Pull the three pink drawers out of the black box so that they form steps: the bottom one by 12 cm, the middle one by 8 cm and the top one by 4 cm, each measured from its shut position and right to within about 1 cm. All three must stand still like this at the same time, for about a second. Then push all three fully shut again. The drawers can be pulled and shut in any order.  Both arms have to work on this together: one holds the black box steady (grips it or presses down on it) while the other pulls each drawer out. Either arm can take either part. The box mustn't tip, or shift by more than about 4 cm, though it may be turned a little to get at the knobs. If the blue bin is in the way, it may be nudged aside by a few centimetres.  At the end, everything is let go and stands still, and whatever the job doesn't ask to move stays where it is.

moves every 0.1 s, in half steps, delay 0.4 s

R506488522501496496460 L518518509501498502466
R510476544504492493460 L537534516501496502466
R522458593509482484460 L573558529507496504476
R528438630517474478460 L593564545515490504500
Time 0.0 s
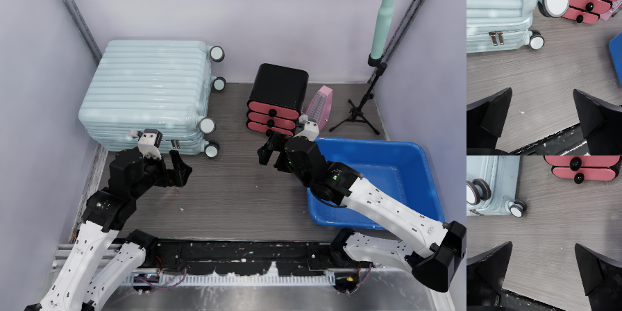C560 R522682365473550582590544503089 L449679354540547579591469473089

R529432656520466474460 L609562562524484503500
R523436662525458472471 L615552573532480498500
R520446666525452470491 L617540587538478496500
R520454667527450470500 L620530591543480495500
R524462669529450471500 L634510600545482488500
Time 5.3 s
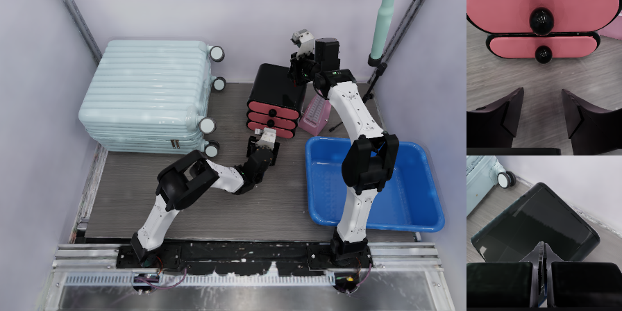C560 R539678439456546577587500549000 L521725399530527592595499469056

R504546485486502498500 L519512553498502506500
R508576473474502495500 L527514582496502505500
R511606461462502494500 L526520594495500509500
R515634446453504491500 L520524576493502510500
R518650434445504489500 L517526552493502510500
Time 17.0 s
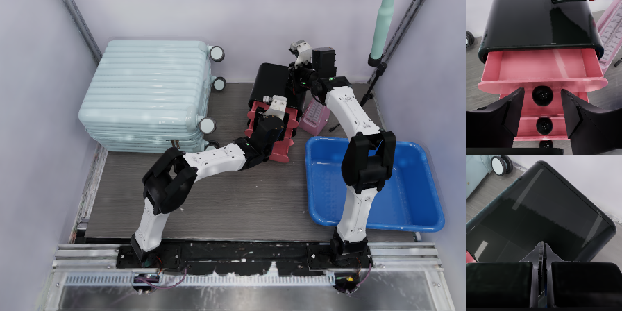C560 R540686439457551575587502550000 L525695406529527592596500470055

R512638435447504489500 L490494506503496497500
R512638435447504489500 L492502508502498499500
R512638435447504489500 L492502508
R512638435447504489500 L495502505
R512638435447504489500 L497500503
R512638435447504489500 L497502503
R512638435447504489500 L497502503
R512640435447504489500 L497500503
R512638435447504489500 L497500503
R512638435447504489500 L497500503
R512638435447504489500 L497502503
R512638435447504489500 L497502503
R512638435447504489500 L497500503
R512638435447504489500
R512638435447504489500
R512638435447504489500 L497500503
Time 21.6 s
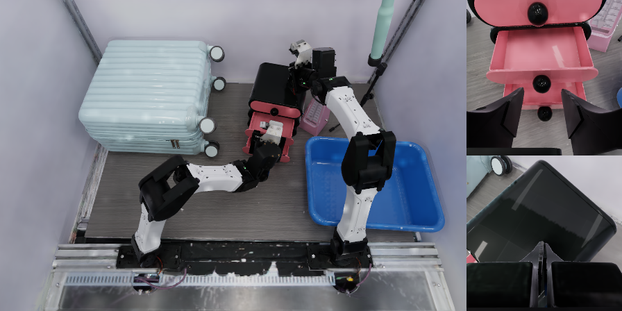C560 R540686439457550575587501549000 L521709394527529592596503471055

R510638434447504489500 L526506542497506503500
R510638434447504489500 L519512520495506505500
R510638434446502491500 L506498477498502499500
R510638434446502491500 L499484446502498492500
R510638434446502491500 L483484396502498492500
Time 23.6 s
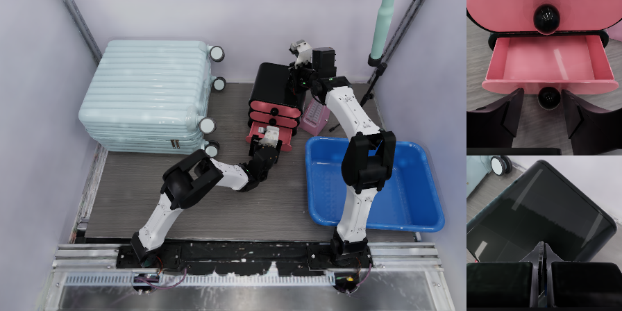C560 R540686439457550575587501549000 L524725408525526593597500475055

R508602450460502493500 L508502477498502499500
R503564468476502497500 L499484450502498494500
R499526481490500499500 L488464407502498492500
R496490493502500501500 L480430378503498490500
R497442489508500502500 L490380381506498487500
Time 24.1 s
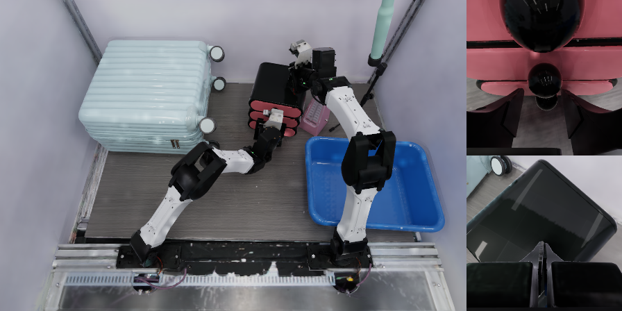C560 R540686439457550575587501549000 L527725419526527593596501473055

R500396484513500504500 L492358400506496485500
R512374464513500504540 L489380437505494489500
R523368440510500503540 L481424457499492498500
R531410417499500502540 L482476476495492505500
R534444414494500500517 L486506482492494506500
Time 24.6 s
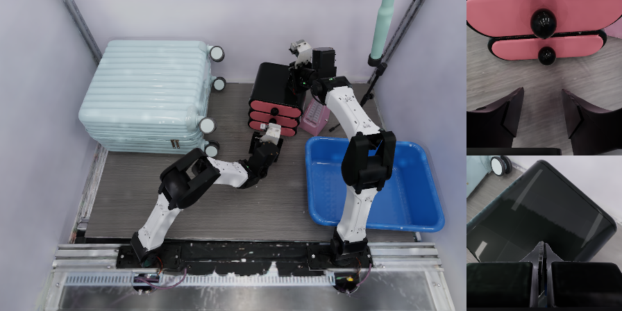C560 R540685439457550575587501549000 L523721400527529592596503471055

R521476439494500500513 L496514491495498505500
R508506465490498499506 L505510497498500501500
R500520479490498499500 L507506496
R499522483490498497500 L510506494
R500518485490500497500 L508506494
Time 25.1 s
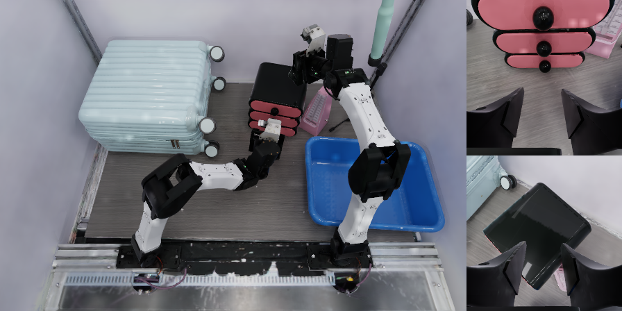C560 R544666433456543579587499549052 L521707395526526593596500473055

R500518485492500498500 L508506494
R500516485492500500500 L510506494
R499516487492500500500 L510506494
R499516487492500500500 L510506494
R499516487492500500500 L508506494
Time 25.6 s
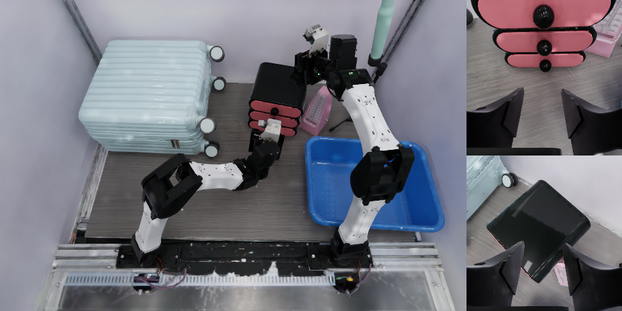C560 R545666431456545578587499549055 L521707395526526593596500473055

R499514487492500498500 L508506494
R499514487494500498500 L508506494
R499512489 L507506496
R498510491 L507506496
R498510491 L507504498
R498510491 L507506498
R498510491 L507504498
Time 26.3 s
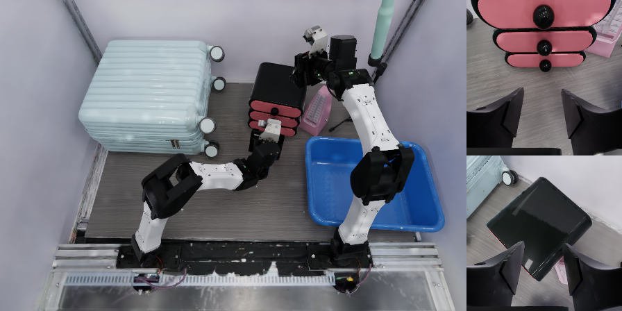C560 R545666430456546577587500549055 L521707395526526593596500473055

R498510491 L507506498
R500508492 L507506498
R500502494 L507504498
R500496494 L505504497
R499494496 L507504498
R499494496 L507506498
R499494496 L507506498
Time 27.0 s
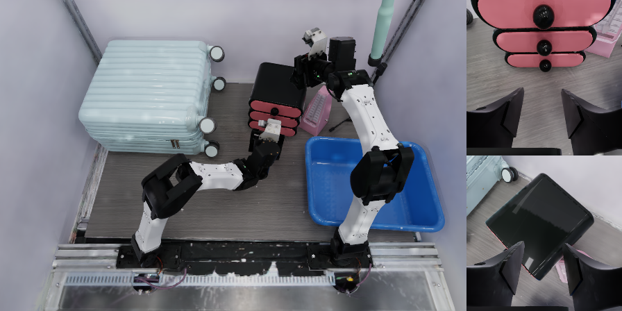C560 R545668430456547576587501549055 L521707395526526593596500473055

R499494496 L505504497
R499494496 L505506497
R499494496 L505506497
R499494496 L505504497
R501492496 L505504497
R501492496 L504506499
R503490497 L505504497
R502490499 L505506497
R502490499 L507506498
R501488498 L505504497
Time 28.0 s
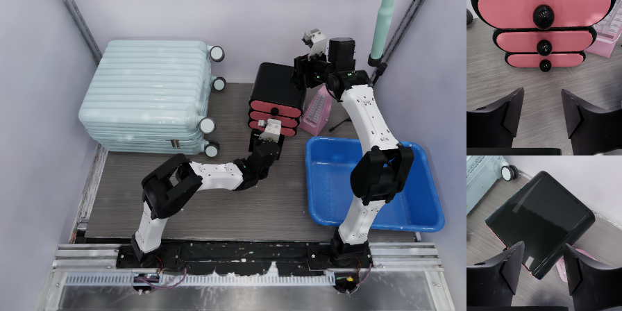C560 R545669430456548576587501549055 L521707395526526593596500473055

R501488498 L505506497
R501488498 L505506497
R502488499 L505506497
R502488499 L505504497
R502488499 L505504497
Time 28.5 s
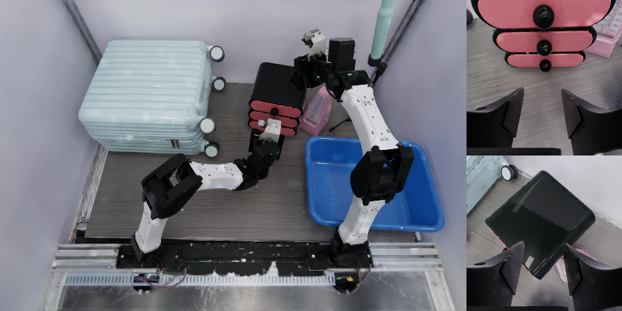C560 R545669430456548576587501549055 L521707395526526593596500473055

R501488498 L504504499
R501488498 L504504499
R501488498 L504504499
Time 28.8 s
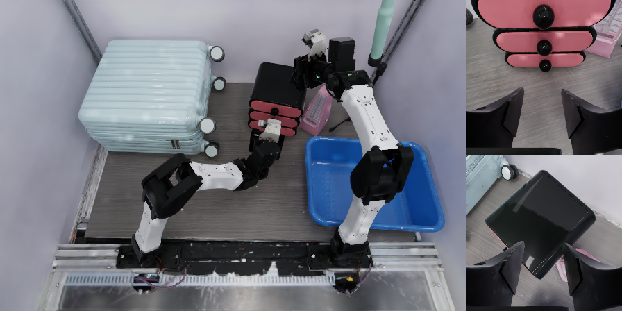C560 R545669430456548576587501549055 L521707395526526593596500473055

done
